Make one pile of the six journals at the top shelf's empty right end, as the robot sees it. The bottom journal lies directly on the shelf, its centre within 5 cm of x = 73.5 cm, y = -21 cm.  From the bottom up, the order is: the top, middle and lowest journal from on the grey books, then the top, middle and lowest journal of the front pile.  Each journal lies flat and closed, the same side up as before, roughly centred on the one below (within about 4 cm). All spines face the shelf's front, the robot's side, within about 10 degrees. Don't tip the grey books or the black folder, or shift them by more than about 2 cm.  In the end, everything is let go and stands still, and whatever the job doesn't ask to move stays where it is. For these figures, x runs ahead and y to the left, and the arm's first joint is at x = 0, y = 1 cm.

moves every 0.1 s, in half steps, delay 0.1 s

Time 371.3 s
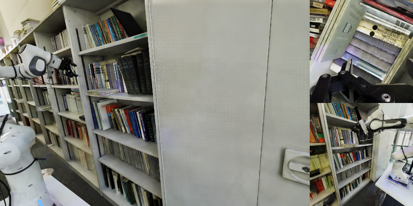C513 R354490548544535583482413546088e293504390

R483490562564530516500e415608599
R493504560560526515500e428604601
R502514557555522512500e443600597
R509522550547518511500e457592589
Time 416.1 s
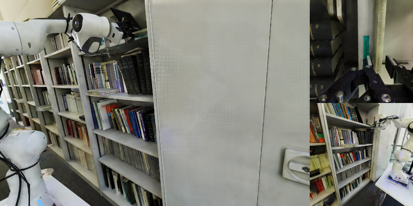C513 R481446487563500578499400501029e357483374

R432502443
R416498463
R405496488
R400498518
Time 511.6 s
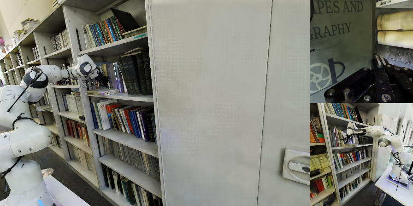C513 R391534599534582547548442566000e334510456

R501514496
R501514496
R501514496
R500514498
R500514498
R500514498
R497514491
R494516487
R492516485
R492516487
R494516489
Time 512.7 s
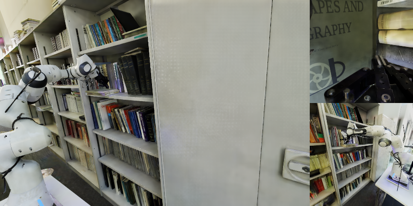C513 R391534598535581547548442566000e333509455

R495516493
R497516495
R497516495
R496516497
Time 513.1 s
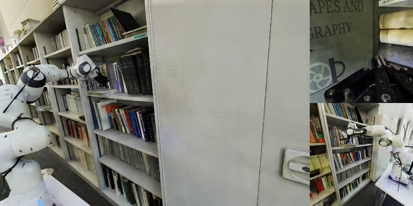C513 R391534597534581547548442566000e333508455

R496516497
R496516497
R496516497
R496516497
R496516497
R496516497
R496516497
R498496498
R498474500
R500450500
R500426502498500500499
R497416495505500497499
R492414489511500492499
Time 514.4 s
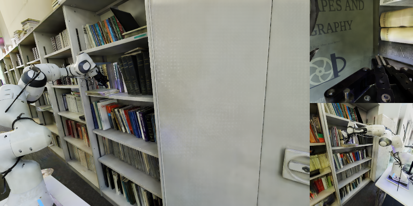C513 R390530595533583545549444567000e333507453

R477432464518502487514
R462450444523502483505
R459468447522502487500
R455482437526502490500
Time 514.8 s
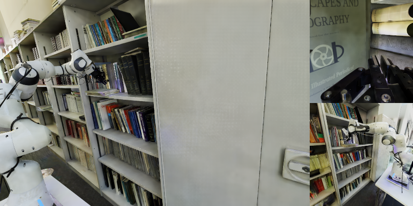C513 R387523589540577550544436563005e326502445

R460482431528504488505
R463476424533504485505
R457472421535504483508
R455466423537504481500
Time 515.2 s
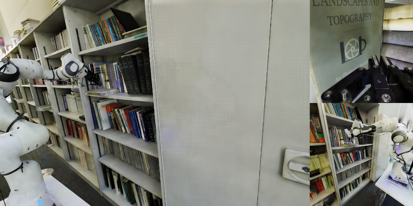C513 R380526577545569556539428557011e315497429

R457458425537506479500
R461446423538508475500
R461434423541510472500
R460426429541510472500
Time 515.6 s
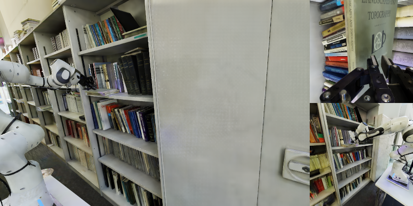C513 R374530565548561563534420550015e304497414

R463432436545510470507
R464438442549510471507
R474456458551508467508
R480470469554508465500
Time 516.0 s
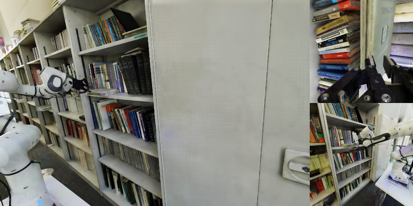C513 R369531555555546570526411538022e293504405

R484484484554506464506
R485488494552506465500
R488482502545506468500
R490474513543506472500
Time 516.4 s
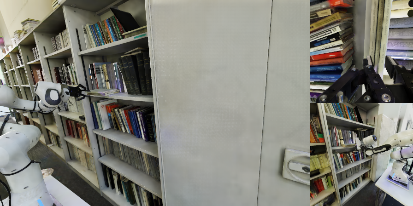C513 R368539550560526575514403522029e284515404

R489468521538504475500
R486464526533502479500
R489460535529500484500
R488456541524498489500
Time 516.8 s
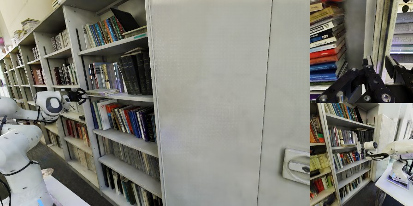C513 R369541549564514576506401513029e277526408

R489454547521496493500
R488454551519496497500
R488454555517496496500
R484456556516496498500
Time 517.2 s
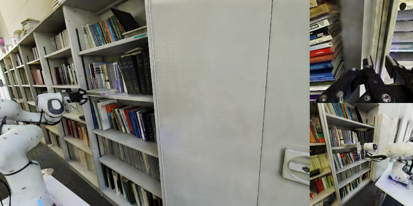C513 R372541549565511575504401511029e277529410

R478458553516494498500
R476458551516494498500
R475460547516494498500
R475460545514494498500
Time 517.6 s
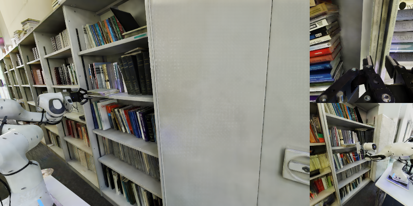C513 R372540551565510575503401511029e277529412

R473460545514494498500
R473460545514494498500
R476464541514496498500
R479472533510496498500
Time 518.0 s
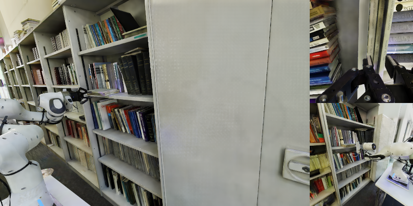C513 R371538553564508576504400507029e277530414

R481480521507498497500
R486490510
R492494501
R497500495
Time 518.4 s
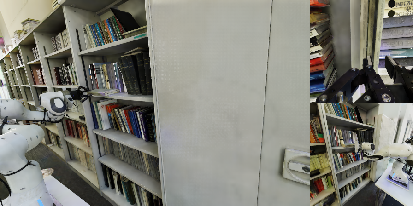C513 R369535557563504577502400504029e277532416

R501502494
R501502494
R503504494
R503504494
R503504494
R503504494
R501502496
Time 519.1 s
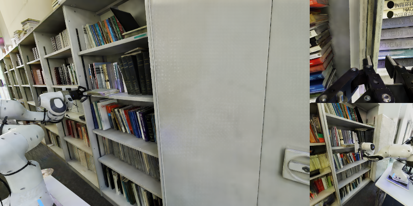C513 R369535557563504577502400504029e276533416

R501502496
hold
hold
hold
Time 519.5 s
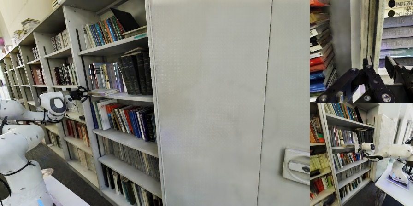C513 R369536556564504577502400504029e276533416

hold
hold
hold
hold
hold
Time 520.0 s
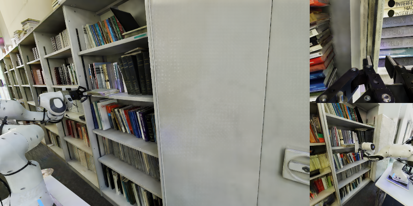C513 R369536556564504577502400504029e276532416

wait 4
R503500509
R508500517
R513500524
R518500531
R521502537
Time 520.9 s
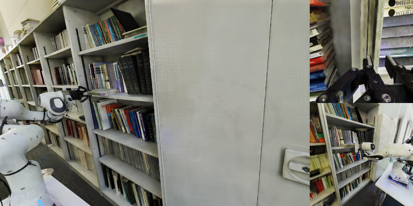C513 R370535556564505577503400504029e277532417

R522504544
R522504546
R519504547
R512502540
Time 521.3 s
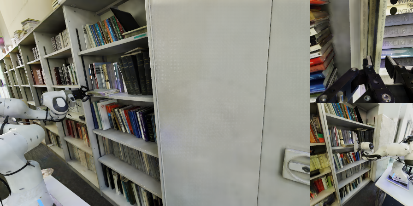C513 R373536560565506576503400504029e278531420

R505502531
R500502524
R497504520
R497504520500494498471
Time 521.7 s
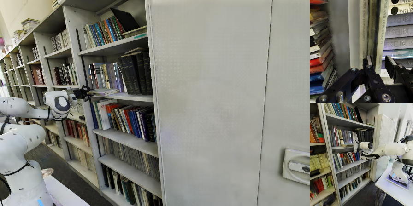C513 R374536561565506576504400504029e279531423

R497504518500494498471
R500502516500496498474
R502500510502498498484
R501504508500500500489
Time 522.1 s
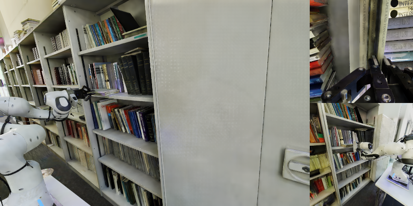C513 R374535563563505577503400504011e280530424

R499504504500500500489
R498504502500500500489
R498504502
R498504502
R498504502
R498504502
R488496484502500498490
R478490468505500497490
R470470443505500495490
R462452416507500495490
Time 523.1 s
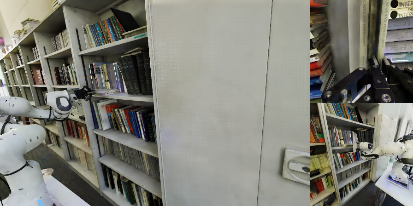C513 R373535563563504578502400504011e280530422

R469424380507502495490
R485398356507506495490
R500408379507506495490
R526408377505510497490
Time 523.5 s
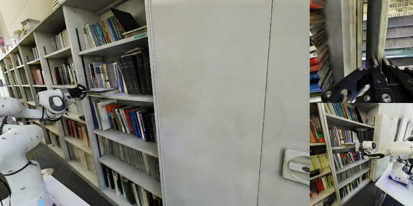C513 R368527551562502578501400502011e277528411

R549410376505510497490
R568400367502512498490
R556422393502510498490
R557426391502508502490
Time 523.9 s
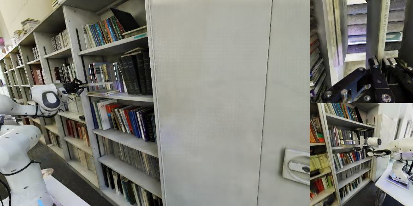C513 R374515536566499576498400500011e277524399

R557426387502508502490
R565412374502510502490
R573408365502508502490
R577408364502508502490
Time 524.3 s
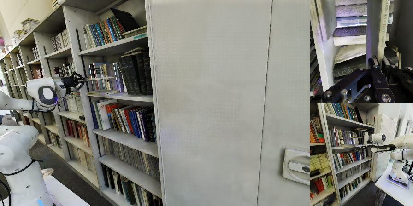C513 R383504523569498573498400500011e280519390

R573424377
R568438393
R562448408
R544464432
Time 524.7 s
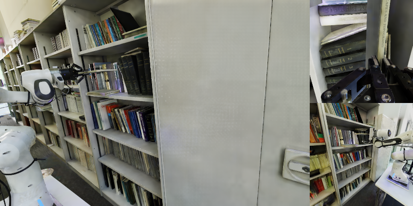C513 R393493508571498571497400500011e285514380

R546466436
R548464434502500502490
R558456426
R548464438
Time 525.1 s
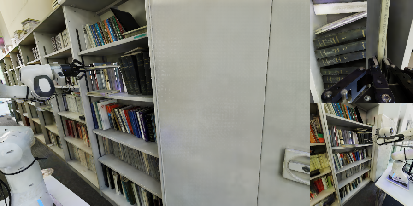C513 R401488501572498570497400500011e289510375

R550466439
R552466439
R560460434
R549468445
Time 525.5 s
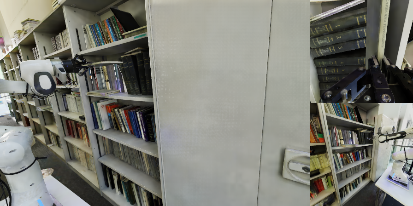C513 R409483493572498569497400500011e294507371

R550466447
R552462447
R559454442
R547460452503496505490
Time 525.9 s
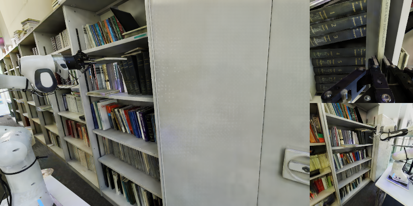C513 R417478485572498569497400500011e300504366

R549460453501496504490
R553460453501496504490
R561454444501496504490
R549464455501494504490
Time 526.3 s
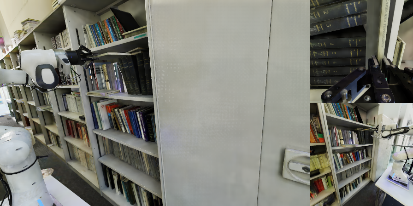C513 R425473478573497568497400500011e305502361

R551464455501494504490
R553462455501494504490
R560458448501494504490
R549466459501494504490
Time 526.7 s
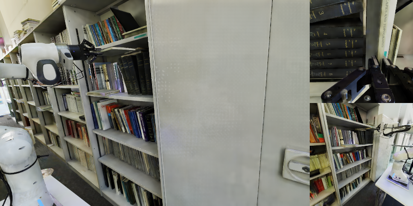C513 R433468471573497568496400500011e311501357

R560450452501494504490
R573436444501494504490
R580408439501494504490
R584386440501492504490
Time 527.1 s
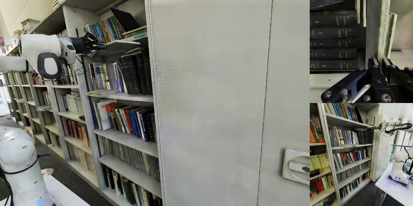C513 R443460462573497568496400500011e317499354

R574372454501492504490
R564362467501492504490e565466514
R553378482501494504490e555464522
R546396489501494504490
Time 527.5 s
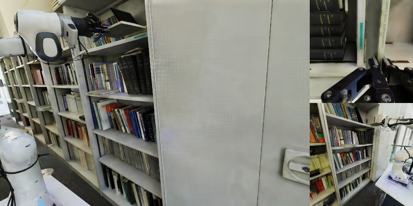C513 R451441454573497568496400500011e323496353

R535436499503494507490
R524468504503492507490
R516490504503492507490
R510500503503492507490
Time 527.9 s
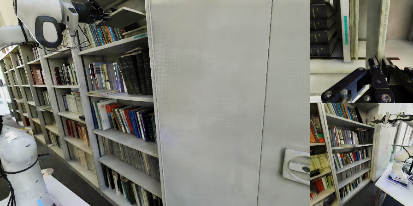C513 R455433454574498568496400501011e327493357

R506502501503492507490
R504502499503492507490
R503500496503492505490
R500498498504494503490
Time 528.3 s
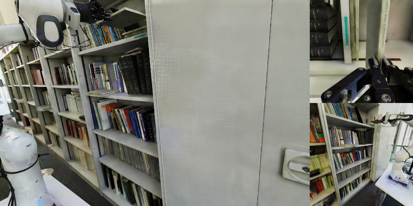C513 R456433454572499569498400500011e328493356

hold
R494500499
R494502499
R496502497
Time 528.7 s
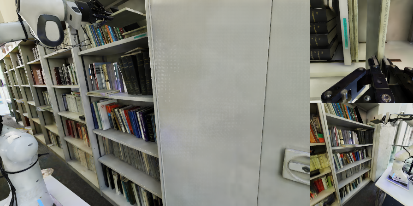C513 R456433454571498571499400499011e330493355

R496504499
R498504500
R498504500
R498504502
R513510520
R526514540
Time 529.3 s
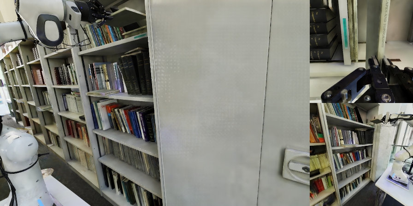C513 R456433454571498571499400499011e330493356

R543516563
R559514580
R564508576500504498490
R571502577
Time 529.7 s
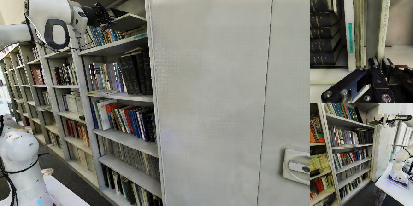C513 R460438463570501572500400501011e334490359

R574494576503504496490
R570494571
R570496571
R569498569
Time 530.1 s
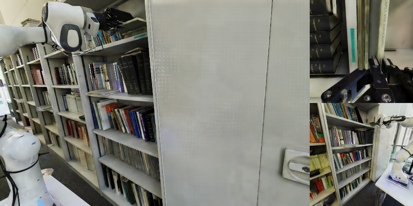C513 R467439474570500572500400501011e342486366

R569498567
R567498567
R560496557
R555494551
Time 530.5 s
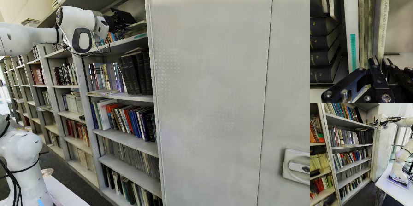C513 R474440483570500572500400500011e349483373

R548494542
R543494535
R540494532
R538494532
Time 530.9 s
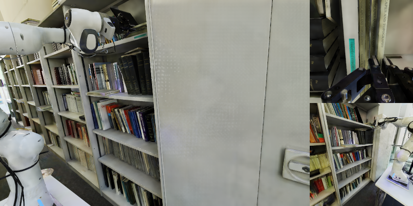C513 R479440488570500572500400500011e353482378

R533494523
R526494516
R521494511
R517496507
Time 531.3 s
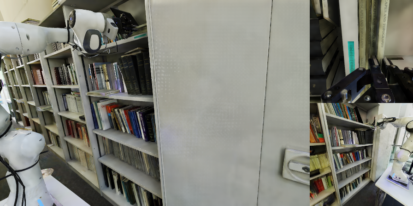C513 R481440490570500572500400500011e355481380

R514496502
R510496499
R510496499500504498518
R510496499500504498518
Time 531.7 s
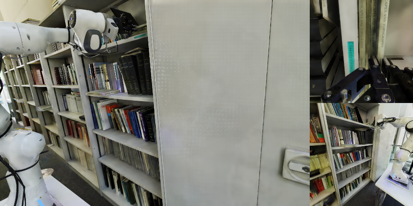C513 R481440490570500572500400500011e356481381

R510496498500504498518
R510500499500504500509
R510504499
R510506499
